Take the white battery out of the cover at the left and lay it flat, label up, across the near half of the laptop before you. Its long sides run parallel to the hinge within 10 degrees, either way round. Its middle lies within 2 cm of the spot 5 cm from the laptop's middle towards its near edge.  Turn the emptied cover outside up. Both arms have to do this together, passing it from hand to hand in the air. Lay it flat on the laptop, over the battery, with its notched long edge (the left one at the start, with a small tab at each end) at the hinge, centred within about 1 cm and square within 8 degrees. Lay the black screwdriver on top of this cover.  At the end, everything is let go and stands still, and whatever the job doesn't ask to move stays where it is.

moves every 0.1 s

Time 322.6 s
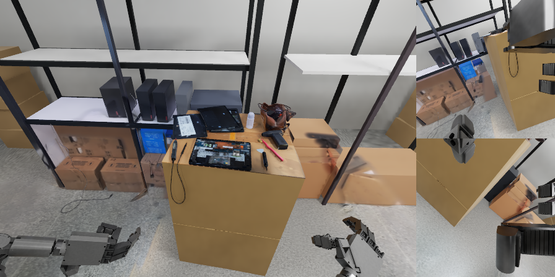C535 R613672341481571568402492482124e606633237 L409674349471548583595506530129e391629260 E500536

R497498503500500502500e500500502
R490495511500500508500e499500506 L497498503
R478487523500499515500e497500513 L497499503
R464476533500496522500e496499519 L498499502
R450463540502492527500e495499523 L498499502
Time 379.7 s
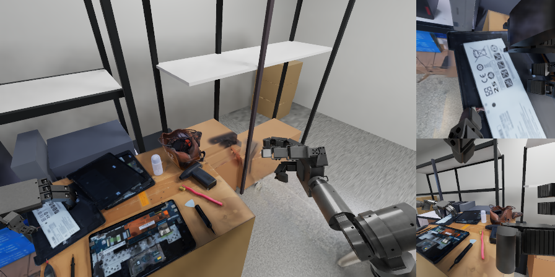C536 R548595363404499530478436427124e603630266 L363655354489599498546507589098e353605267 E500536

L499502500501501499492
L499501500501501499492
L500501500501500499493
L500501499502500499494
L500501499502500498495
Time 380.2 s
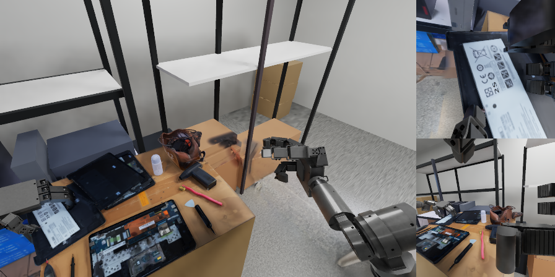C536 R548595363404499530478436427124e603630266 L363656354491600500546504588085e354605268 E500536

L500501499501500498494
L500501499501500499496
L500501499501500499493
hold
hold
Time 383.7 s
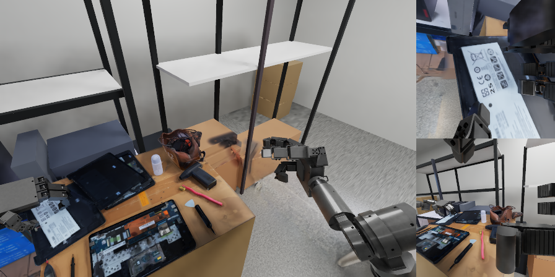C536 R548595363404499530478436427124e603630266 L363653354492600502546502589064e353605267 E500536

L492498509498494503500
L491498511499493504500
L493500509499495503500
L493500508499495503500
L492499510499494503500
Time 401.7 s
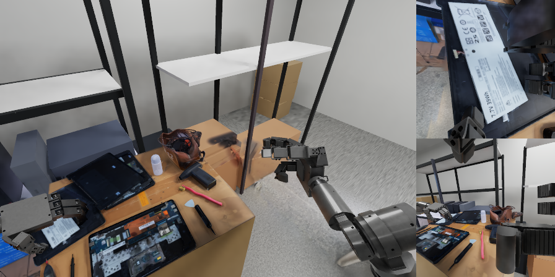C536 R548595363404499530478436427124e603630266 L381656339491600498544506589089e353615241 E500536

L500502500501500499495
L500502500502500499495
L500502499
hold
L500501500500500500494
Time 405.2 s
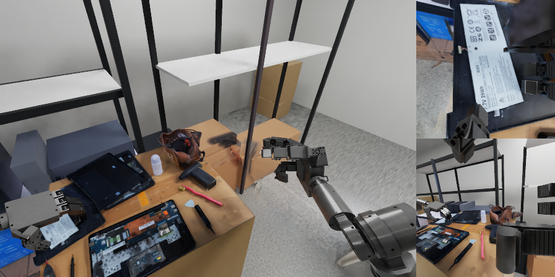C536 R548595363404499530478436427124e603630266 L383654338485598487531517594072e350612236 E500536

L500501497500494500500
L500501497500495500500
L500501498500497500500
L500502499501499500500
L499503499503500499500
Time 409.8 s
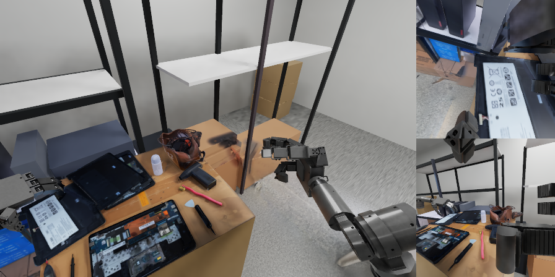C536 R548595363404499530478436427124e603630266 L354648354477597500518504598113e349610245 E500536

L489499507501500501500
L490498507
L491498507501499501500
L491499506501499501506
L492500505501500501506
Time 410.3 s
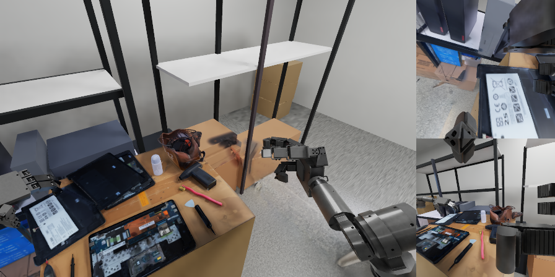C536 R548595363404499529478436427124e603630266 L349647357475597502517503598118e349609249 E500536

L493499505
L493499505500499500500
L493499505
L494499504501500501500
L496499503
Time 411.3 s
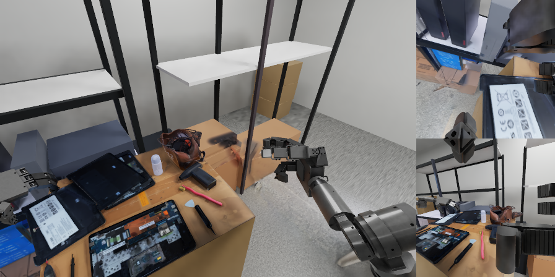C536 R548595363404499529478436427124e603630266 L343649361472596503516502599119e349608254 E500536

L499502501
L499501501
L500501501
L501502500
L500502500
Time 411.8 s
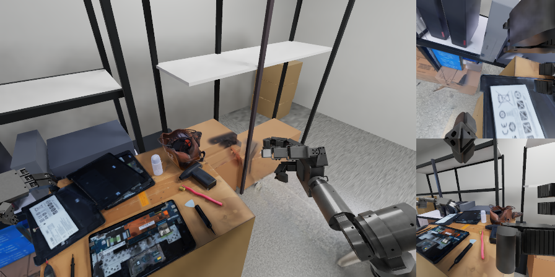C536 R548595363404499529478436427124e603630266 L343650361472596503516502599119e349608255 E500536

L500502500
hold
L500502500
L500502500
L501502500
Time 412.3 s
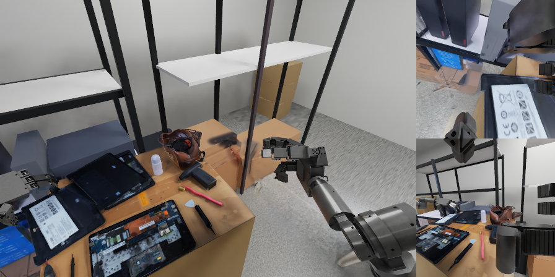C536 R548595363404499529478436427124e603630266 L343651361472596503516502599119e350608255 E500536

L500502500
L500502500
L501501501
L501501501
hold
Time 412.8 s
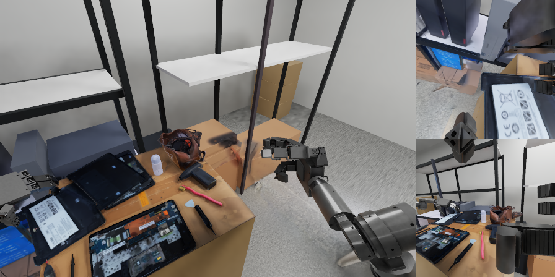C536 R548595363404499529478436427124e603630266 L343652361472596503516502599119e350608255 E500536

hold
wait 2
L500502499
L500504498
L500503499
L501503499
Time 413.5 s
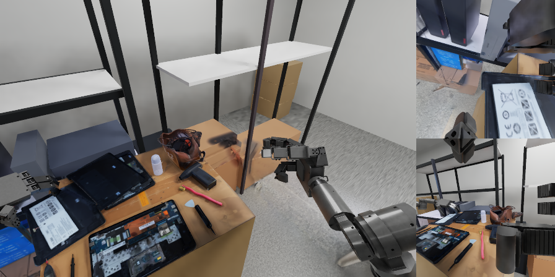C536 R548595363404499530478436427124e603630266 L343653361472596503516502599119e350609255 E500536

L501504499
L500503499
L499501498
L499501498
L498501498
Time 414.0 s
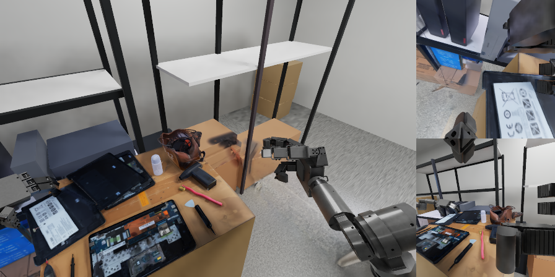C536 R548595363404499529478436427124e603630266 L343654361472596504516501599119e351609255 E500536

L499500498
L499500498
L498501498
L499501498
L499500498
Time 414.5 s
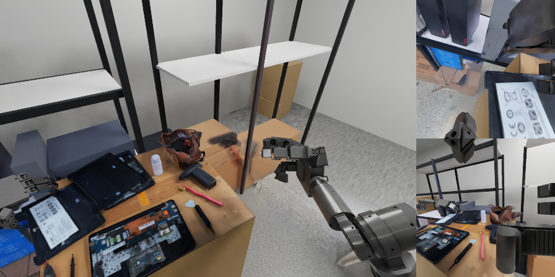C536 R548595363404499530478436427124e603630266 L342654360472596504516501599120e351609254 E500536

L498500498
L498500498
L499500498
L499501498
L499501498
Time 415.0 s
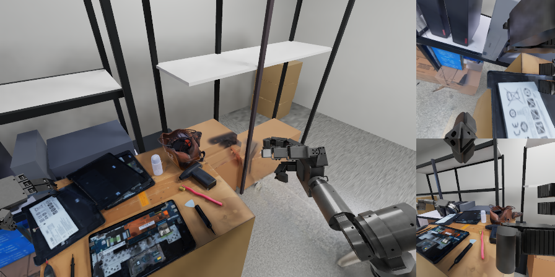C536 R548595363404499530478436427124e603630266 L341654359472596504516501599121e350609253 E500536

L499500498
hold
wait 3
L499500499
L498500498
L498500498
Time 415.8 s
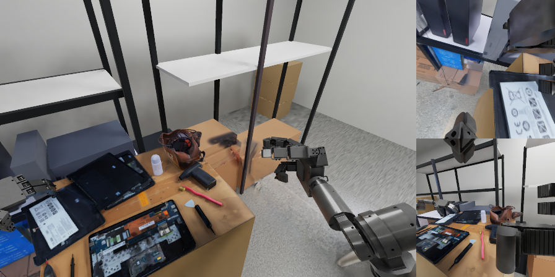C536 R548595363404499530478436427124e603630266 L341654358472596504516501599121e350609253 E500536

L498500499
L499500499
L498500498
L498500498
L498500498
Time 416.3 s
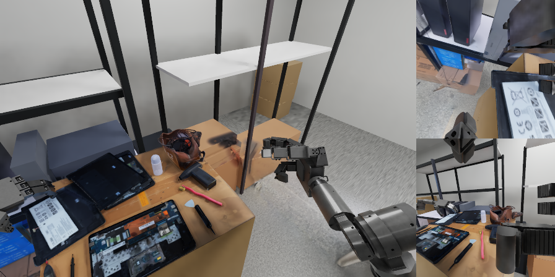C536 R548595363404499530478436427124e603630266 L340654357473596504516501599122e350609252 E500536

hold
L499500499
L498500499
L498500498
L498500498
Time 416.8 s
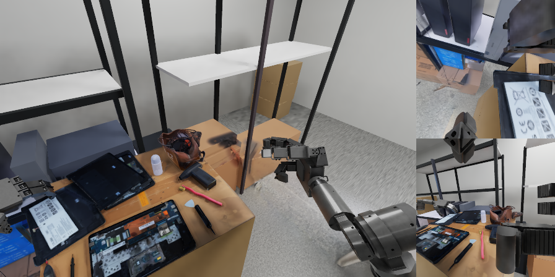C536 R548595363404499530478436427124e603630266 L339654356473596503516501599122e349609252 E500536

hold
hold
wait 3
L503498501
L506494503
L506496505
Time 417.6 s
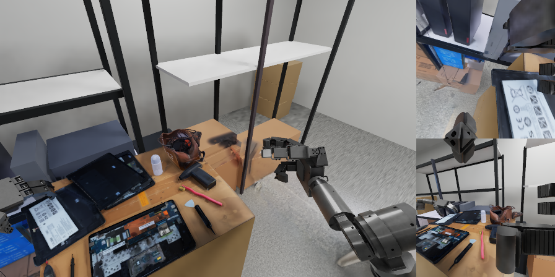C536 R548595363404499529478436427124e603630266 L341653356472596503516502599121e349609251 E500536

L505499506
L505500506
L505500505
L503499503
L503500503
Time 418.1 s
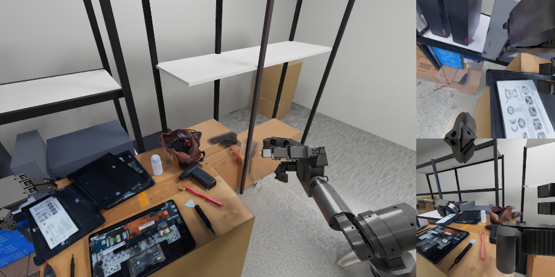C536 R548595363404499529478436427124e603630266 L342653358472596503516502599121e350609253 E500536

L503500504
L503500504
L503499504
L503499504
L502500503
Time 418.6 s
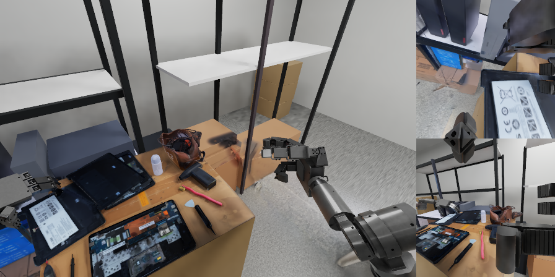C536 R548595363404499530478436427124e603630266 L344653360472596503516502599121e351609254 E500536

L502500503
L502500502
L502501502
L501501502
L501501502
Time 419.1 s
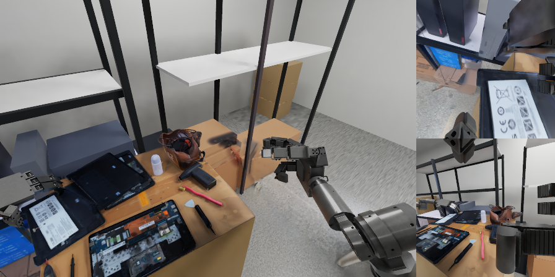C536 R548595363404499530478436427124e603630266 L345653362472596503517502599121e351610255 E500536

L501501501
L501501501
L501501501
L501502501
L500502501
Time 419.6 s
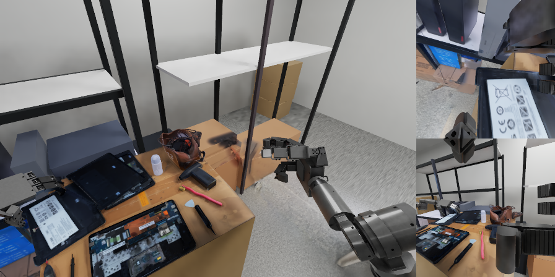C536 R548595363404499529478436427124e603630266 L346654362473596503516502599121e352610255 E500536

L500502500
L500502500
L500502500
L500502500
hold
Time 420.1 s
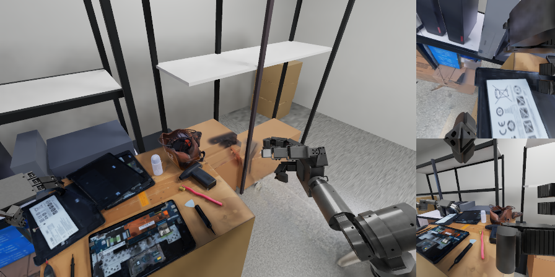C536 R548595363404499530478436427124e603630266 L346655362473596503516501599120e352610256 E500536

hold
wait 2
L498500498
L497500497
L497500497
L497500497
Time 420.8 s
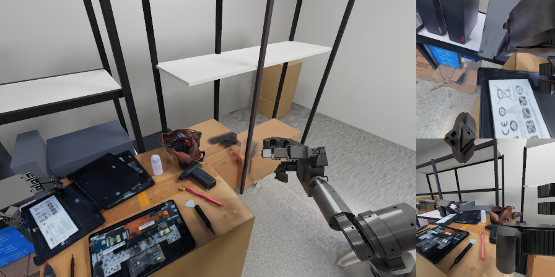C536 R548595363404499530478436427124e603630266 L345655361473596503516501599121e352610255 E500536

L497500497
L498500497
L498500497
L498500498
L499500498
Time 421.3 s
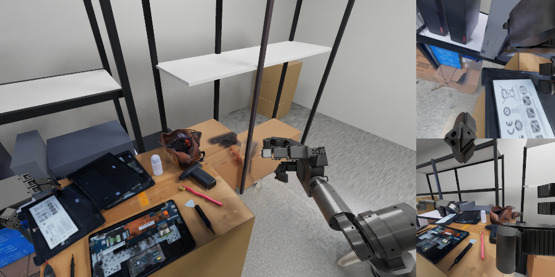C536 R548595363404499530478436427124e603630266 L344655360473596503516501599121e351610254 E500536

L499500498
L498500498
L498501498
L499501498
L499500498
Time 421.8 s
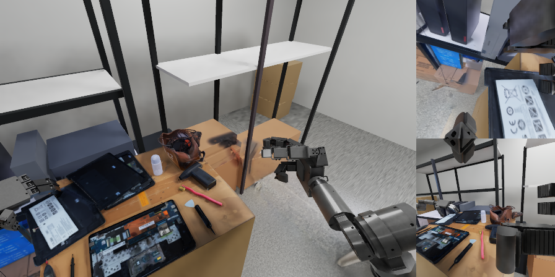C536 R548595363404499530478436427124e603630266 L343655359473596503516501599122e351610254 E500536

L498500498
L498500498
hold
L499500499
L498500498
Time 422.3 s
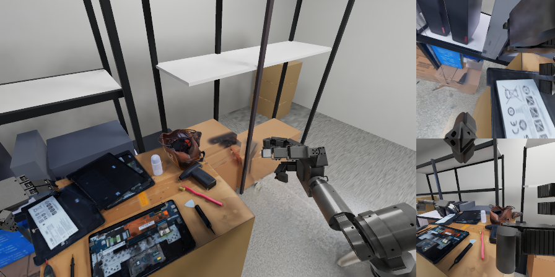C536 R548595363404499530478436427124e603630266 L342655358473596503516501599122e351610253 E500536

L499500498
hold
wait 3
L499500500
L499500499
L499500498
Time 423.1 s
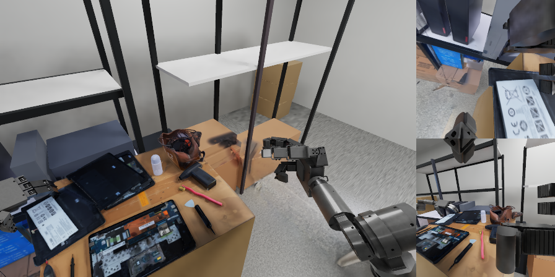C536 R548595363404499530478436427124e603630266 L342655358473596503516501599122e350610253 E500536

L498501498
L498501498
L498500498
hold
hold
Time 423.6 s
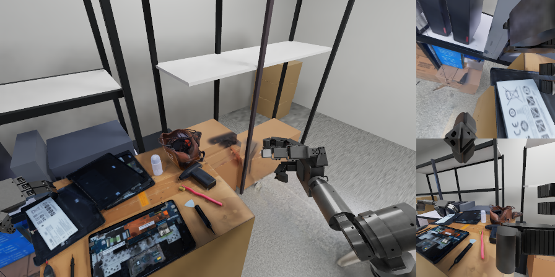C536 R548595363404499530478436427124e603630266 L341655357473596503516501599122e350610252 E500536

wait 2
L500494500
L501488501
L502487502
L500493501
L504495499500502499500
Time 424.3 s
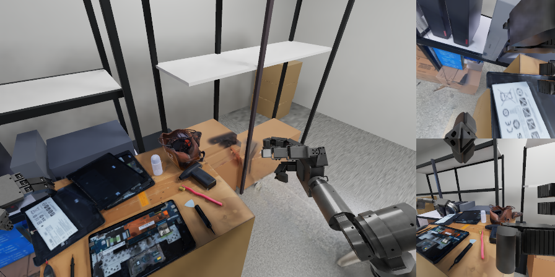C536 R548595363404499529478436427124e603630266 L342651357473596503517501599121e349608251 E500536

L510492499499503498500
L508493499
L508498498499503498490
L512501496499505497490
L513500497499505496500
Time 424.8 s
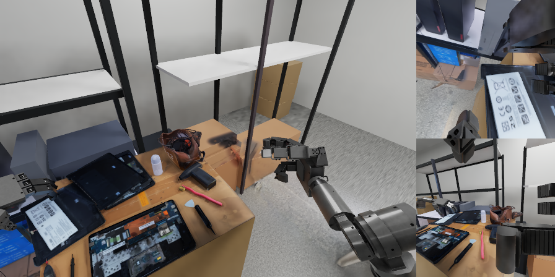C536 R548595363404499530478436427124e603630266 L346650355476597502523503597109e348607252 E500536

L513500497498505496500
L509500498499503498500
L508500498500503498492
L509501497499504497492
L509501498499503498500
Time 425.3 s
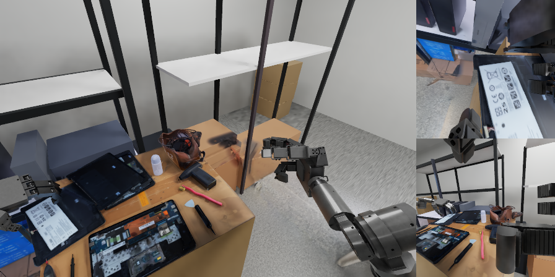C536 R548595363404499529478436427124e603630266 L352650354482598501530504595100e348607254 E500536

L509500498499503498500
L508501498499503498500
L507500499499503498500
L505500499
L505500499500501499493
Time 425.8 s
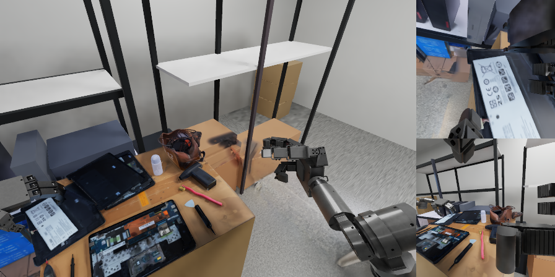C536 R548595363404499529478436427124e603630266 L356650353485599501535504594098e349606256 E500536

L505500498499502498493
L505500499
L505500500500502499500
L504500499
L503499499500501499500
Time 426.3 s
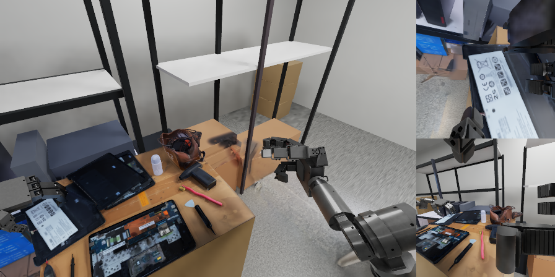C536 R548595363404499529478436427124e603630266 L358650352488599500538505592092e349606257 E500536

L503500499
L503500500500501499500
L503501499
L503500499499501499500
hold
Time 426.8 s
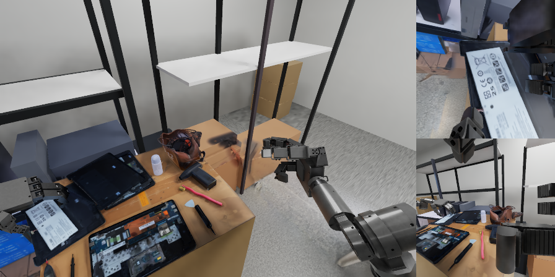C536 R548595363404499529478436427124e603630266 L360650352489599500539505592092e349606258 E500536

L502500500
L503500500500501499500
L502500499
L502499500
L502500500500501500500
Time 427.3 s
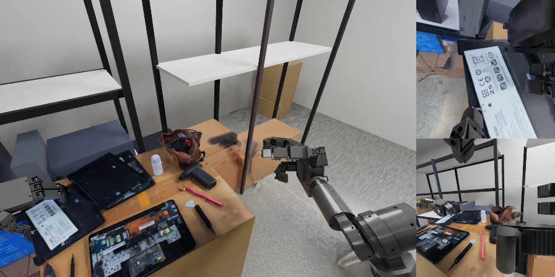C536 R548595363404499529478436427124e603630266 L361650352490599500540504591092e350606258 E500536

L502501499
L503500499500501499500
L502500500
hold
hold
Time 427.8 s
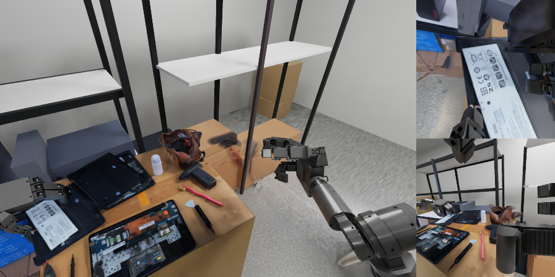C536 R548595363404499529478436427124e603630266 L362650351491600499542504591092e350606259 E500536

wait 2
L501504501499501500495
L502508501499501500495
L502508502
L501507501
L500506501
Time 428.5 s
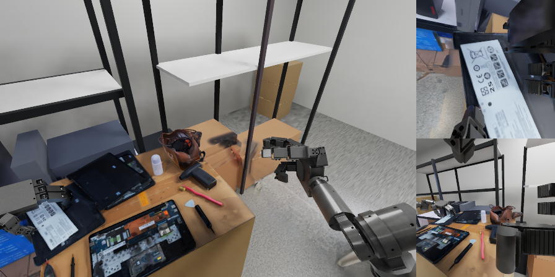C536 R548595363404499529478436427124e603630266 L362654352491600498542505590087e351607261 E500536

L500506500
L501503500
L500504500
L500505500501500499500
L500503500
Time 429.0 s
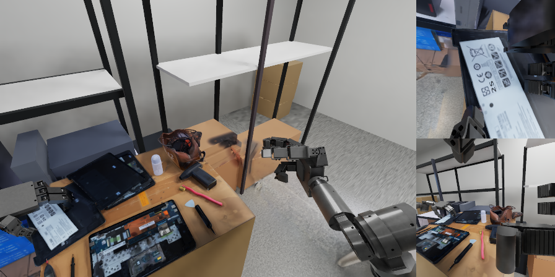C536 R548595363404499529478436427124e603630266 L362656352492600500543504590087e352607263 E500536

L500502500501500500494
L500502500501500500493
L500502500500500500496
L500501500500500500494
hold
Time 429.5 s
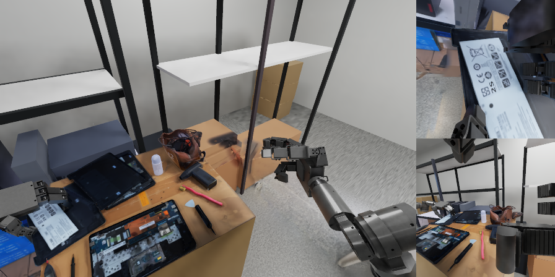C536 R548595363404499529478436427124e603630266 L362656352493600501543503590076e353607263 E500536

L500501500500500500505
hold
hold
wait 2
L500501500500500501496
hold
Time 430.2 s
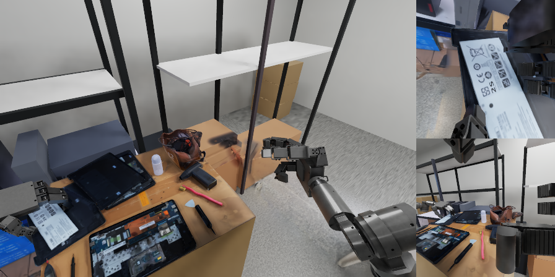C536 R548595363404499529478436427124e603630266 L363656352493600501543503590074e353607263 E500536

hold
L499500500500500500505
L499501500500500500505
L500501500500500500505
L500500500500500500506
